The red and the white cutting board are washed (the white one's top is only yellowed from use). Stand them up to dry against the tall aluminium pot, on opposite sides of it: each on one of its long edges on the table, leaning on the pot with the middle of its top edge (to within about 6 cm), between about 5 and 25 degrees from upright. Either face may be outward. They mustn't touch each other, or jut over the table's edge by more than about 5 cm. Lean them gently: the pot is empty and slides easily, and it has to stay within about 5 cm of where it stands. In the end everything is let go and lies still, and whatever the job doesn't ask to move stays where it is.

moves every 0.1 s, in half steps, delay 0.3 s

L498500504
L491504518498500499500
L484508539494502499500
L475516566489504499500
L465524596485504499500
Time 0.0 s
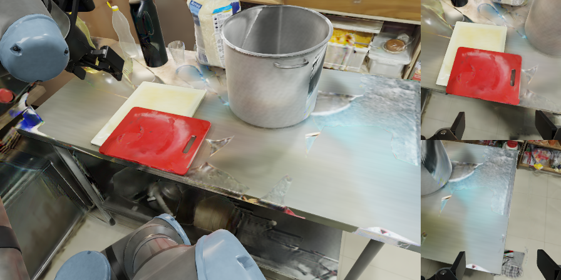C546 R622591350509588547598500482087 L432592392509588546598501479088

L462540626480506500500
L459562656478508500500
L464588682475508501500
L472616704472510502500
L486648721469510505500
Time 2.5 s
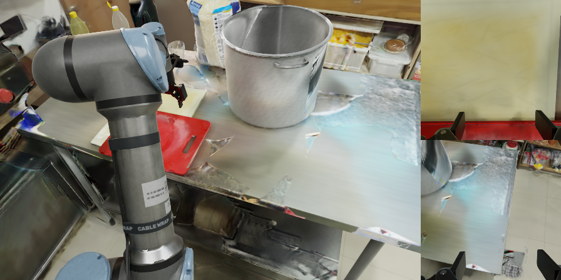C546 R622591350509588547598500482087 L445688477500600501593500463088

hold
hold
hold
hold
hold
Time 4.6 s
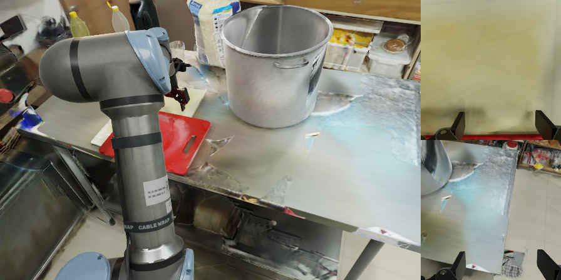C546 R622591350509588547598500482087 L445692478500600501593501462088

L499510497
L499512497
L499510497
L499510497
L499510497
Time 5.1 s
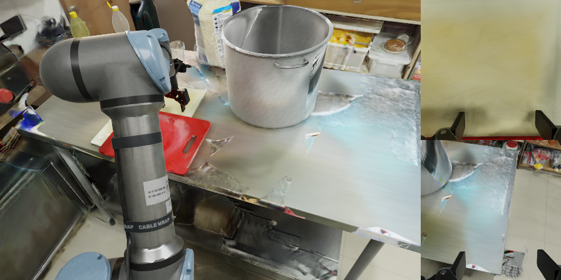C546 R622591350509588547598500482087 L445692478500600501593501462088

L499510497
L500510496
L500512496
L499510497
L501512498
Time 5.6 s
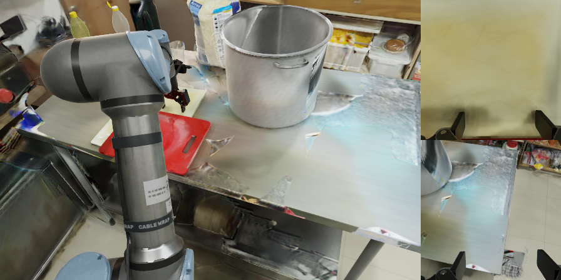C546 R622591350509588547598500482087 L445693478500600501593501462088

L501512498
L501510498
L500500500
hold
L500498500
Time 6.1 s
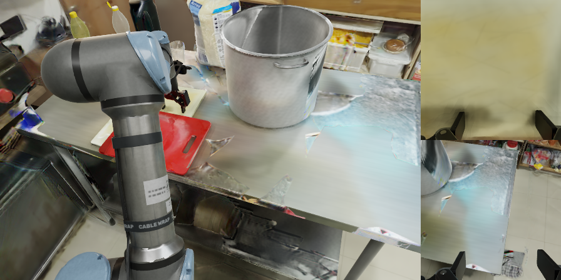C546 R622591350509588547598500482087 L445694478500600501593501462088

L501496498
hold
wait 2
L499494497
L496492494
L492492483
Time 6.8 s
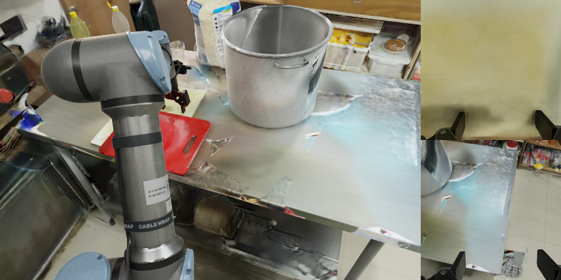C546 R622591350509588547598500482087 L445694478500600500593500462088

L489496473
L485500462
L482500458
L481500456
L482500454
L482500454
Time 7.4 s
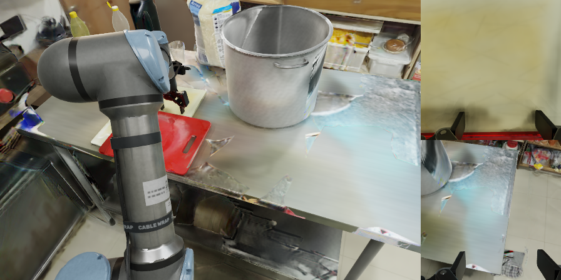C546 R622591350509588547598500482087 L444693474500600500593500462088

L483500452
L481500451
L481500451
L481500451
L480500453
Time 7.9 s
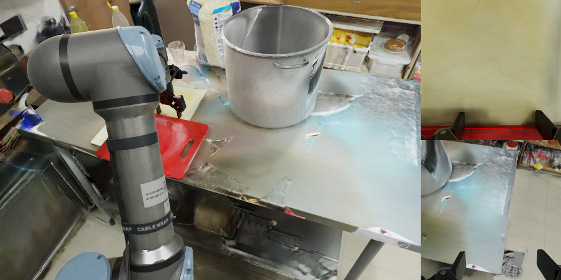C546 R622591350509588547598500482087 L442693468500600501593500462088

L486472465
L490442475
L466412464502492486494
L441390448505486471494
L417380432507480457489
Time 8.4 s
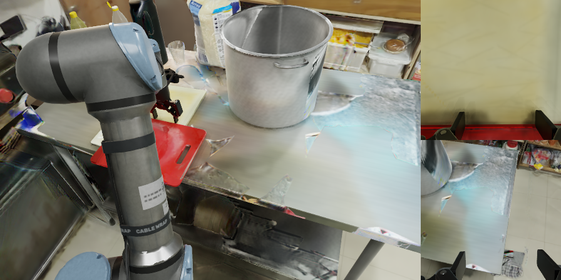C546 R622591350509588547598500482087 L439691462500600501593500462088

L401374420507474448489
L420402435506480459487
L416400434505478456489
L412398429506478454493
L402388422507474448488
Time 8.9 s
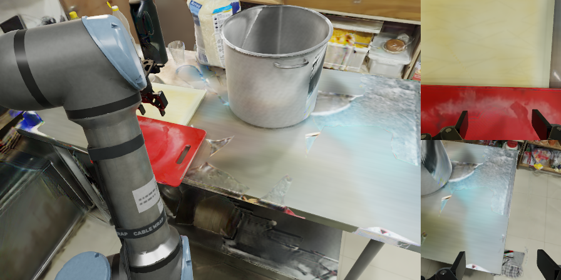C546 R622591350509588547598500482087 L429675453517598504594485470078

L394378416507472443493
L418404435506478454489
L415402433506478454489
L413398432507476452493
L401386424509474449489
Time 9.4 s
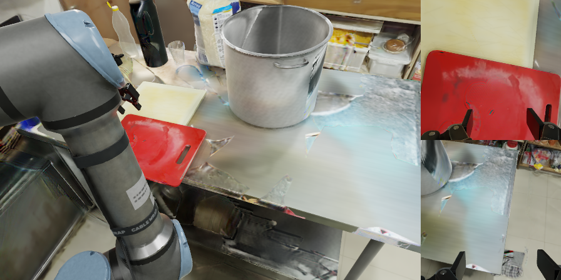C546 R622591350509588547598500482087 L415659443540591510590462481067

L392374420509472444492
L415400437507478457488
L413398437508478455488
L409394435508476455493
L427416448506482463495
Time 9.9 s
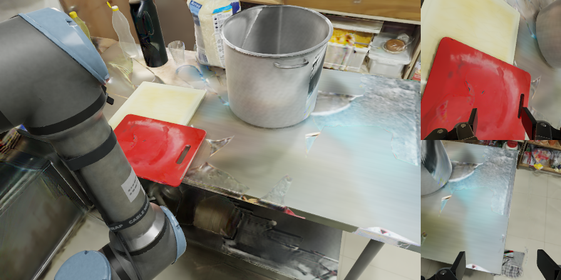C546 R622591350509588547598500482087 L401643432560577519580440490056

L447438462504486473500
L468462478503492484500
L483480490502496492500
L491492496
L496498498
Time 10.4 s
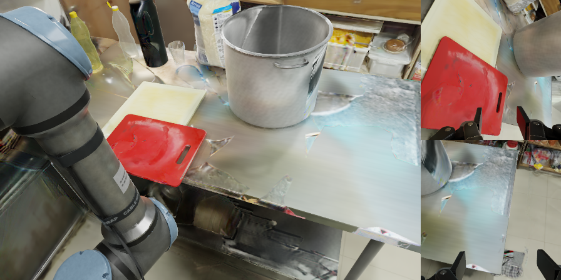C546 R622591350509588547598500482087 L391631424571564527568427495048

hold
hold
hold
hold
L494516499500498496500
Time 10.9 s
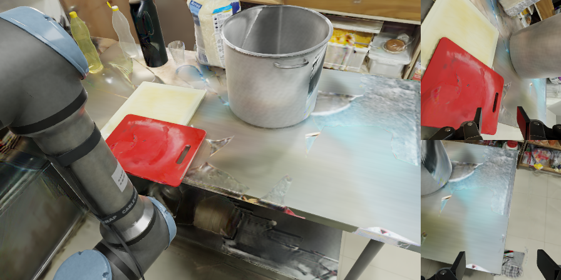C546 R622591350509588547598500482087 L390629424572563528567426495048

L476556495500496482500
L451614486497490463500
L430674471500484440500
L415722455504474422500
L431684458502476435500
L434698449507468428500
L440700440509460425500
L447702435512454424500
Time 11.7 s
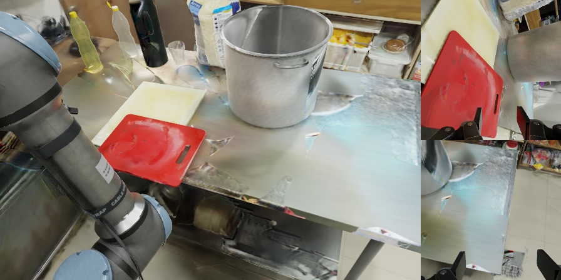C546 R622591350509588547598500482087 L381651421584543534546411499048

L458686436512452428500
L470646446509458444500
L483596461506470463500
L491556476504482478500
L497528488502490487500
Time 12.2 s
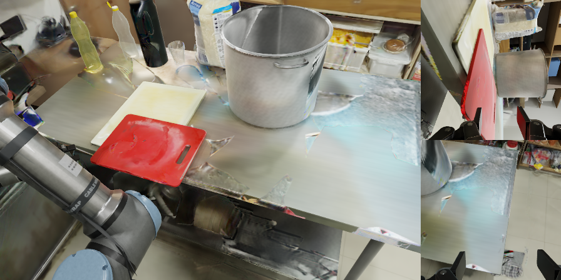C546 R622591350509588547598500482087 L372680412584509553511401500048

L501512494501496494500
L501506498
hold
hold
hold
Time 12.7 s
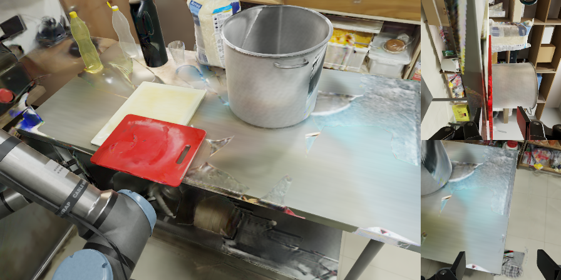C546 R622591350509588547598500482087 L371686409580501560501400499048

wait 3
L510500507
L520502514
L528504520
L535504525
L537504529
L539504530
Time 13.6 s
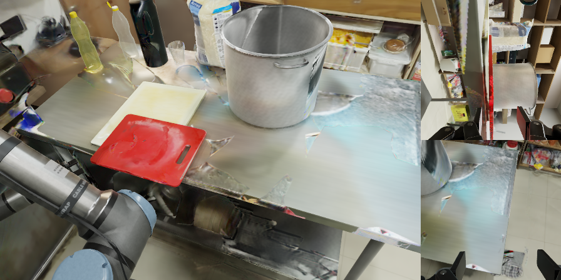C546 R622591350509588547598500482087 L373687410580500560500400499048

L533504524
L533504524
L535504525
L536504526
L537504529
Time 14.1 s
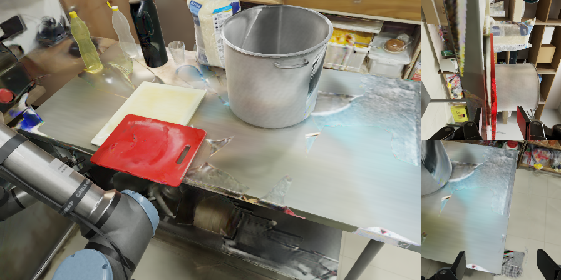C546 R622591350509588547598500482087 L378688414580500560500400499048

L539504530
L539504530
L533504524
L525502518500500500460
L515500511500500500460
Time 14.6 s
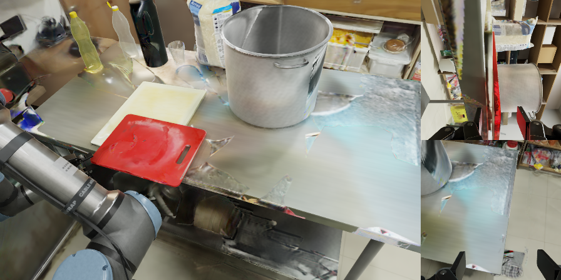C546 R622591350509588547598500482087 L383689418580500560501400499048

L508500506500500500460
L505498503
L502498501500500500463
L502498501500500500478
L500498500500500500490
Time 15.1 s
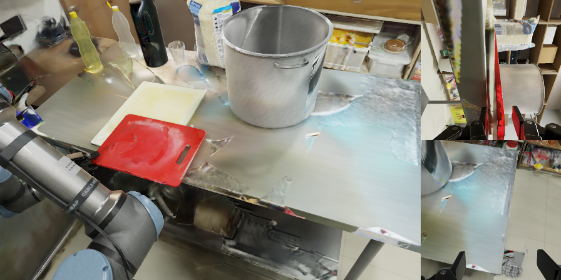C546 R622591350509588547598500482087 L386689420580500560500400499022

L500500500500500500490
L500500500500500500491
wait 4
L503466493486502507491
L505434485471502510491
L512402475457502515491
L516384466448500517491
L525374457443496517491
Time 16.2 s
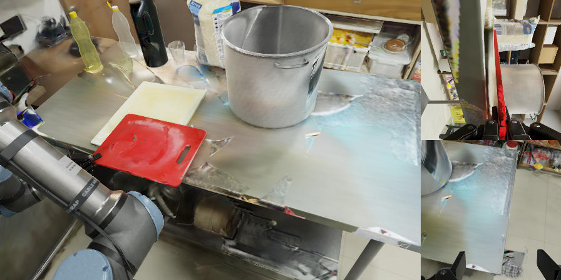C546 R622591350509588547598500482087 L387687420581502559501400502009

L529372452439492516491
L537376449439486513491
L543378447438484510491
L547386447439480507491
L550392446438478504491
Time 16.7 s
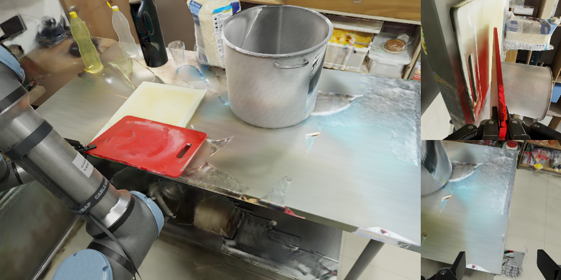C546 R622591350509588547598500482087 L390669414579525556510405530009

L553402450440476500491
L554408452441474499491
L555416458443472495491
L556422460444470491491
L557428465446468488491
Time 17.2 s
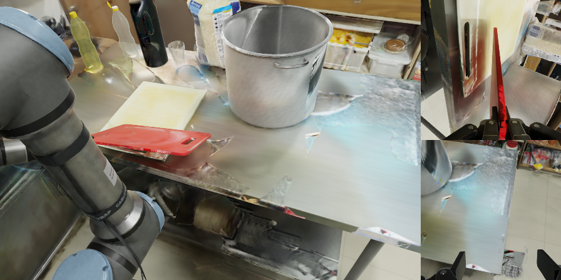C546 R622591350509588547598500482087 L397653406572545552507420559009

L556432467445468485491
L553438472446466483491
L550442475447466481490
L546448478450464479491
L543452480451464477490
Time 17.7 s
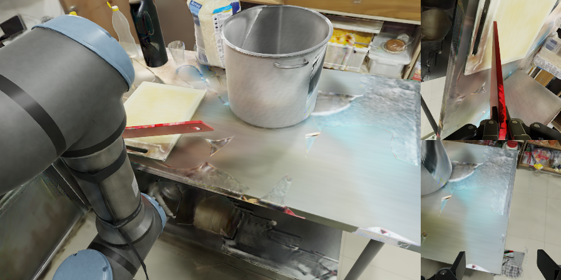C546 R622591350509588547598500482087 L405641401567556549492440580010

L538458485455464474490
L535462488456464472490
L524472491466472479490
L516482494476482484490
L508490497486490491490
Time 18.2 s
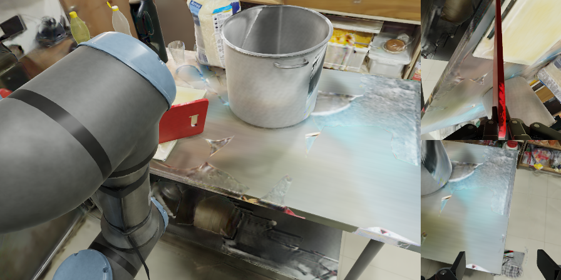C546 R622591350509588547598500482087 L412634398566560546471464589010

L503494499493494497490
hold
hold
hold
hold
